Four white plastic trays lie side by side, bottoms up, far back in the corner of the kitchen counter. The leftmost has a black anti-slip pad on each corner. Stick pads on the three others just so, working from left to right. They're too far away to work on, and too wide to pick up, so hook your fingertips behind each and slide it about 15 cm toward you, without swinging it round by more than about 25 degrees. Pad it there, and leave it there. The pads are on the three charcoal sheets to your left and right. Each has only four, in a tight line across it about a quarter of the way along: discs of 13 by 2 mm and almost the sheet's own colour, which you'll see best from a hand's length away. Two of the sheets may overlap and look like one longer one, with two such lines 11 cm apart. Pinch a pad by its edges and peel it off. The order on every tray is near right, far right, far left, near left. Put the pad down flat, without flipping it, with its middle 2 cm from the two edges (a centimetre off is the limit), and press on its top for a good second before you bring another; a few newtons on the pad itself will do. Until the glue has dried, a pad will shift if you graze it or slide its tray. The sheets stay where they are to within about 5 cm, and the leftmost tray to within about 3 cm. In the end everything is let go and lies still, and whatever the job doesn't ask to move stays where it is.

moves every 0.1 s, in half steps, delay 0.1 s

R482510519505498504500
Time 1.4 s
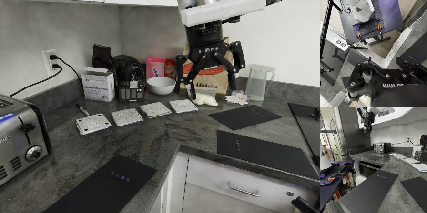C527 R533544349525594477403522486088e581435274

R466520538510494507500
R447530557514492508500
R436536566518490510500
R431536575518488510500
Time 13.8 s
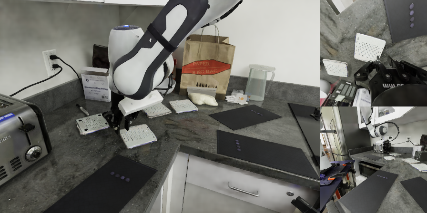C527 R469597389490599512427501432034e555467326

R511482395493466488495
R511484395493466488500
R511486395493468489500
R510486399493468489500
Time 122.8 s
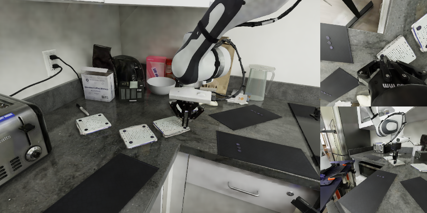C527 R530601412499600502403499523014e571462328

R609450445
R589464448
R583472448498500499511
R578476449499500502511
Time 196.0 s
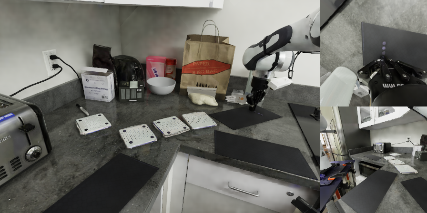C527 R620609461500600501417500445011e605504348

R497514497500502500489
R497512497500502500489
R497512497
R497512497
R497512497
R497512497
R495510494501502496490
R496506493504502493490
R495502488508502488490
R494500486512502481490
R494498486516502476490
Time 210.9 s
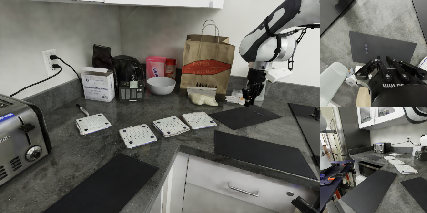C527 R610596450502600502417503444028e601478341

R552510537496502505500
R543522532496500505500
R539530531496500505500
R536528528496502505500
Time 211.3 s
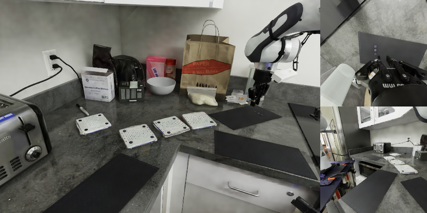C527 R617599454502600502417503444028e604485343

R527518523496502505500
R516514517496502505500
R507510511496502505500
R502508507496502505500
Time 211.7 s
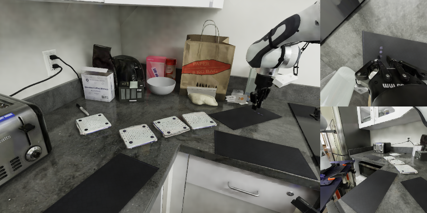C527 R621605457502600502417503444028e606492346

R501506504496502505500
R499504502496502505500
R499502502496502505500
R499502502496502505500
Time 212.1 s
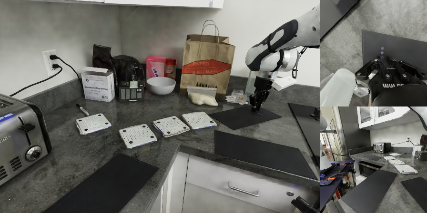C527 R622608457502600501417502444028e606495347

R499500502
R499494502
R499490502
R499490502
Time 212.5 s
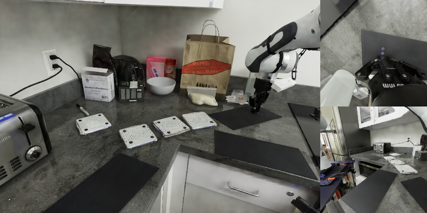C527 R622609457502600501417502444028e606497347

R499490502
R498490499
R500492500
R500494500
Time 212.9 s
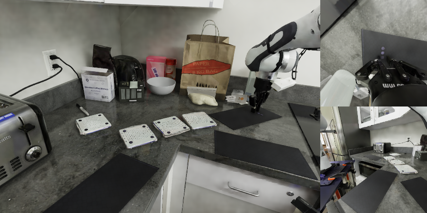C527 R622609457500600500417500444028e606498347

hold
hold
hold
hold
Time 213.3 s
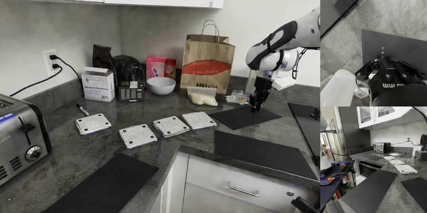C527 R622608457500600500417500444028e606498347

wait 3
R500506500500498500500
R501514502500494500500
R501518502
R501520504
R501514504
R501514504
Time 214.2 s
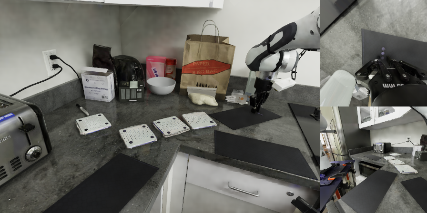C527 R622609457500600499418499442028e606499347

R501514504502500501472
R501514504502500501472
R501514504502500501475
R496516501502500501485
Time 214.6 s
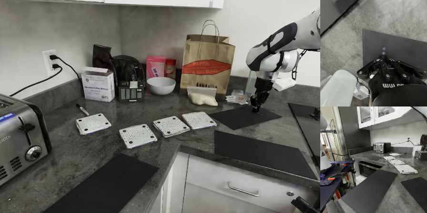C527 R623609458500600500418500443013e606499347

R496514501500500500489
R496514501500500500489
R496514501500500500489
R496514501
R496514501
R496514501
R496514501
R494508498503500497490
R495502496506500494490
R492500491510500486490
R492496485515500479490
R492494485519500472490
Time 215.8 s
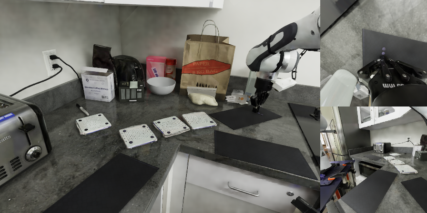C527 R623609458502600502419503442011e605497347

R492494485522502469490
R492492485522502469490
R492492485521502471490
R492484485520502477490
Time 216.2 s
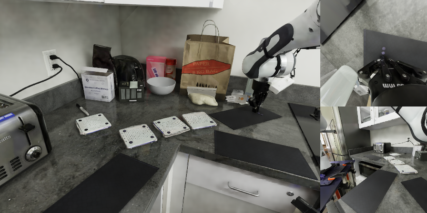C527 R622609458515598510421519442011e601491346

R493478483517504480490
R484444483511504491490
R477412480505504497490
R454404473501502502490
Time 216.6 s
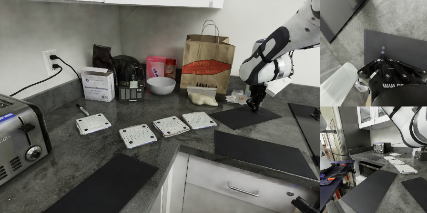C527 R621607458521596515422526443011e597486345

R434408463496504505490
R416424452491504508490
R406446446491506510490
R402460445491506510490
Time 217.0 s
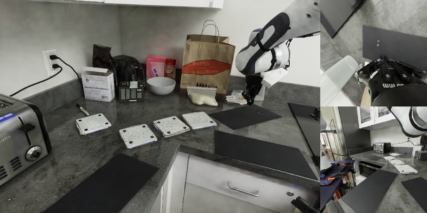C527 R610598458518597515422523442011e595481343

R404470444491506510490
R434474451492506506490
R435474453492506506490
R431472452492506506490
